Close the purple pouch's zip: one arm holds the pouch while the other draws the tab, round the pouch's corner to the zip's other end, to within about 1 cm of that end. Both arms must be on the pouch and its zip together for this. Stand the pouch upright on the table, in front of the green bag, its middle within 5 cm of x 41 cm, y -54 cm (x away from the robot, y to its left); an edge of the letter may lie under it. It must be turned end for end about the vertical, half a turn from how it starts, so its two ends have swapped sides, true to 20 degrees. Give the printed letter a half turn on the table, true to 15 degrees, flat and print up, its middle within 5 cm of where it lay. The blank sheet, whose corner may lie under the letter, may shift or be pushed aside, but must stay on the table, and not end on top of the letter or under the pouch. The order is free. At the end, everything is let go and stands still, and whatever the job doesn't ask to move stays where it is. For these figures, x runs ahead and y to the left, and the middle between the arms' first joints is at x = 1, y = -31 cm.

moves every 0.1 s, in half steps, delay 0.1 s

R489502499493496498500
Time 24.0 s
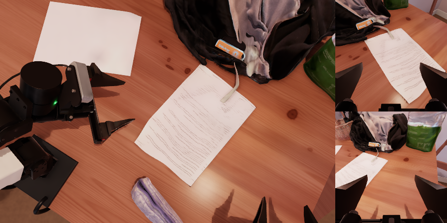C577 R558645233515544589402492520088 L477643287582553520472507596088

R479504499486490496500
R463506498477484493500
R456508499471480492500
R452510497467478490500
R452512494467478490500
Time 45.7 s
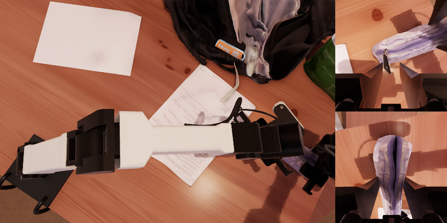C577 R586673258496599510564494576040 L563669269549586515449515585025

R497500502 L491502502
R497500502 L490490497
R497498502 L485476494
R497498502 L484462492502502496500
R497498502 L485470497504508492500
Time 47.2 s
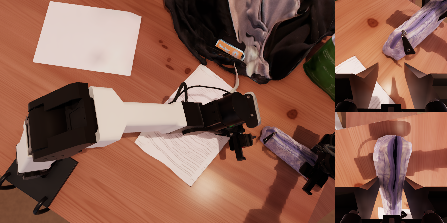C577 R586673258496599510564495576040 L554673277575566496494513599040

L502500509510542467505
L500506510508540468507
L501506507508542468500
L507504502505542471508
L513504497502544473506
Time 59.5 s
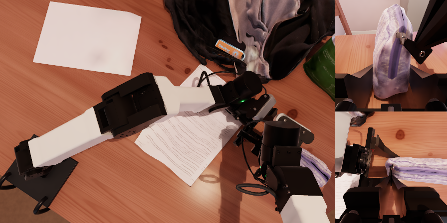C577 R563670266526590534415505553003 L572683269572528436566502575046

R512486486471462502498 L500500510
R514486486471462502498 L500500510
R514486486470462504498 L500502510
R516486488471462505498 L502502509
R516486488472462504498 L502500509
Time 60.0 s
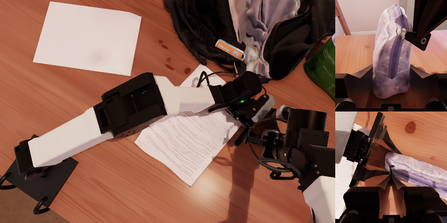C577 R565668265512597520405506530003 L572683269572527436567502575046

R514486486472460504498 L502500506
R514486489471460505498 L502500506
R513488487471460505498 L501500504
R511488489471460505498
R514488486473458498498
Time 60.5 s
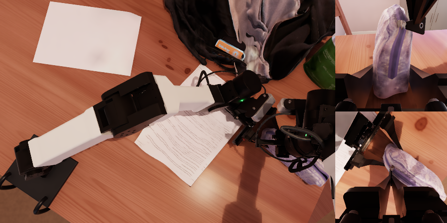C577 R568665263502600501400502503003 L572683270572528436566501575046

R516488488475454494498
R516486488477450490498
R517486489477448490498
R515486490477448487497 L499500496
R513486494479448489497 L499500496
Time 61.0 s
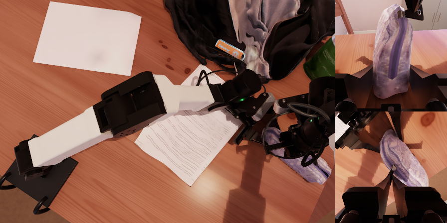C577 R573663260509598481404504472005 L572683271573528438565501576046

R512486499478446492496 L499500496
R511486501479446493496 L499500493
R508486504479448493496 L498500491
R505486506481448495495 L500500490
R505486506485454497495 L500500490
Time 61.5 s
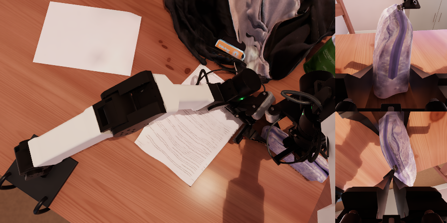C577 R578661258524592468416503446006 L572683271573528438564501577046

R507488505490458500495 L500500490
R510490500498470504495 L498500491
R516492495505480506495 L498502491
R521494494511488507495 L499502496
R525494493512490506495
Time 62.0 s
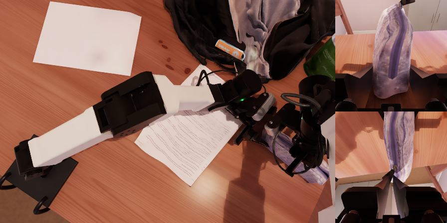C577 R584661254531589466428498430005 L572683270572528437565502576046

R524496491512490506500
R524498491511490507500 L501502504
R528498491509492505500 L501502507
R531496488510494503500 L501502507
R533496487508494501498 L501502507
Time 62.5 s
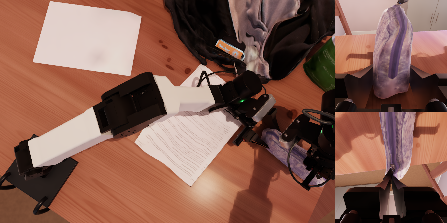C577 R590662249528591470431497428003 L572683269572528436566502575046

R534496488508492501499 L501502507
R534498488510492500499 L501502507
R534496488511492501499 L502502506
R534498491512492503500 L502504506
R534500491512492506500 L502504506
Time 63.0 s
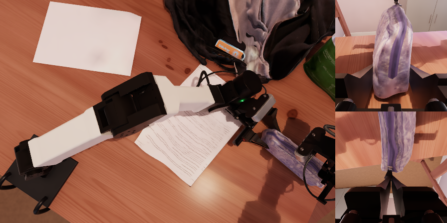C577 R597663243526593473432497427001 L572683270572527436566502575046

R527508499520494512500
R517518512529494521500 L503498488
R512524519534494524500 L501500489
R509528524534492524500 L501500492
R504532528535492526500 L501498492
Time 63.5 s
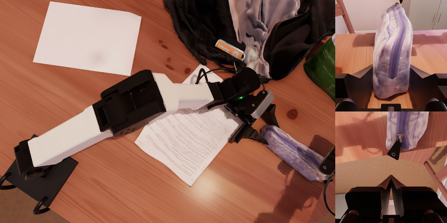C577 R605668235516596479432495427000 L572683272573528438565502576046

R502530532536494523500 L501498492
R499518534530494515500 L499500493
R495514539528492513500 L499498493
R494514538528494516500 L499500496
R494516538528494516500 L499500496
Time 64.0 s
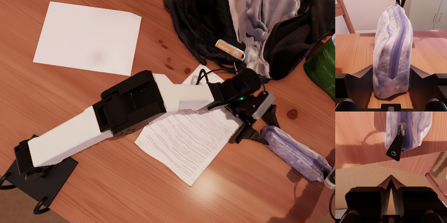C577 R606675234502600492432495427000 L572683272573528438564501577046

R494512538526494513500 L499500496
R493508539526494510500
R493508539527494512500
R492508542527494512500
R494506541526494510500
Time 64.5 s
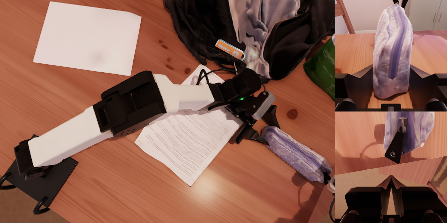C577 R606679234494600499432495427000 L572683271573528438564501577046

R493498539521494507500
R496494537518496504500
R496492537517496502500
R496490537517496502500
R497490535517496502500
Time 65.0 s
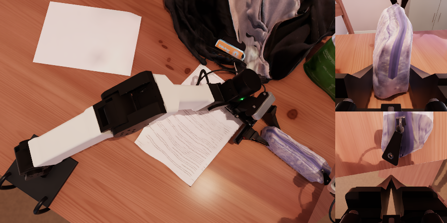C577 R605680235491600501433495426000 L572683271573528437565501576046

R497490535517496502500
R497494528513496500500
R499496518507496499500
R500496510
R501496504
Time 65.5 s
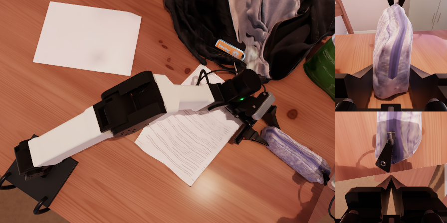C577 R605680239490599508434499425000 L572683271573528437565501576046

hold
hold
R490492500509506498514 L494498505
R482486499516510498507 L489496509
R472478499525518496507 L482496516
R469476499531524494500 L479496525
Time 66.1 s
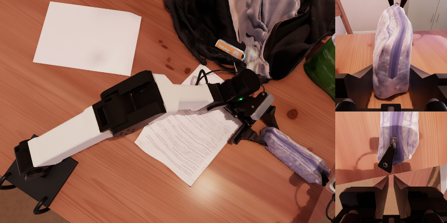C577 R601677238492598517431507428007 L571683271572527436566502575046

R467470500535528493507 L477496529
R468468502536530494506 L477496536
R467468503538530493509 L478498537
R464468503537528492506 L480498536503494498490
R461466508535526483507 L484500531504494499490
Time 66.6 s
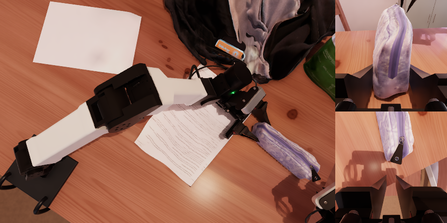C577 R592671237502591541421526445017 L565683274571527435567503574046

R460466511530522479505 L490500526504494499490
R478478507519518482500 L495500522503494500490
R487482506515516483500 L499498518
R485484504512516483500 L501498517
R484480505513514484500 L501500517503494500490
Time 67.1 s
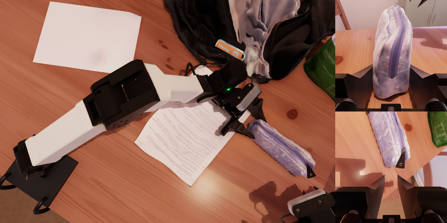C577 R582665238520580556421547461023 L563683276571527435567502574046

R490484503512514486500 L501500517503494500490
R497488502510512490500 L502498519503494500490
R500490503508510491505 L502500516
R498488504508510491505 L503500510
R495486504508510491500 L503500508
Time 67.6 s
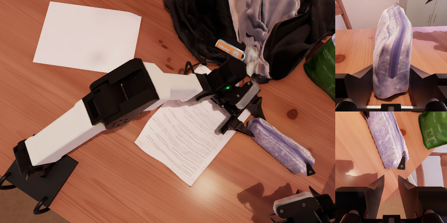C577 R579663238528576559423554467026 L563683277572527436566503575046

R497486502508510491500 L504500505
R497488502508510491500 L504498505
R502492503507508492500
R507492502505508496500
R508492501503506498500
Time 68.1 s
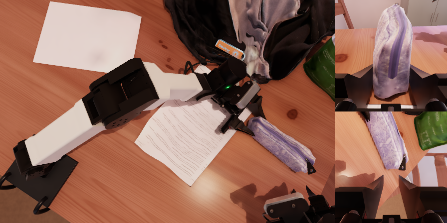C577 R577662238533572561425559471027 L563683278572527437565502576046

R508492501503504498500
R507492502503504498500
R507494502503504498500
R507494502
R504494502
R503496500
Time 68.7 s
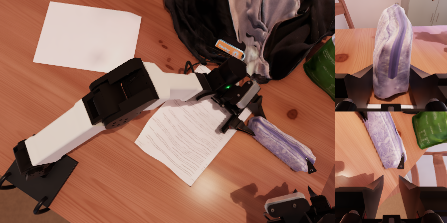C577 R578662238535571561425560473027 L563683278573528437565502576046

R503498500
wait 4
R505504503500504490500
R511508507500506480500
R517512509498510468500
R521512511499512463500
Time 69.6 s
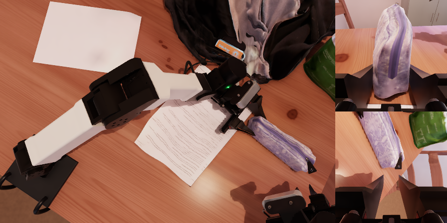C577 R579663240544567559431568475027 L563683278573528437565502576046

R524510511499514460500
R524508511498514458500
R524508511498514458500
R526508510499514457500
R526506513500510464500
